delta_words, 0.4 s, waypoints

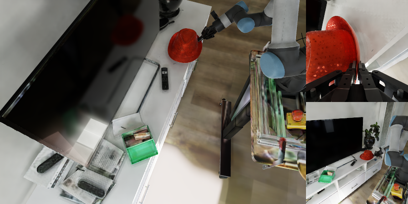R 288 962 928, -74 63 -23, 57 77 26, 3. Camera 1215, -1 89 45, 100 2 0

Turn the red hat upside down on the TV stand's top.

R right 7 up 102 away 71 tipaway 33 cw 2 tipleft 3 close 3
